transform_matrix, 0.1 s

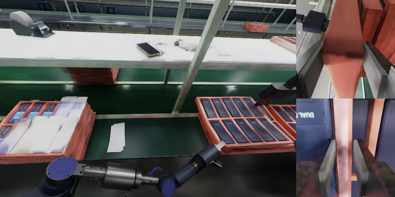R 601 -713 254, 11 0 -99, 1 -100 0, 18. L 364 -338 241, 44 -90 -4, -8 0 -100, 35. Camera 203 37 754, 67 -8 -74, -6 -100 5
right matrix: 0.994 0.009 0.106 0.601 0.009 -1.000 0.001 -0.713 0.106 0.000 -0.994 0.254; gripper: 0.018
left matrix: -0.893 -0.084 0.442 0.364 -0.444 0.001 -0.896 -0.338 0.075 -0.996 -0.039 0.241; gripper: 0.035

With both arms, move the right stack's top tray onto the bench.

right matrix: 0.993 0.010 0.114 0.600 0.009 -1.000 0.006 -0.704 0.114 -0.005 -0.993 0.254; gripper: 0.009
left matrix: -0.891 -0.083 0.446 0.365 -0.447 -0.006 -0.894 -0.327 0.077 -0.997 -0.032 0.241; gripper: 0.027
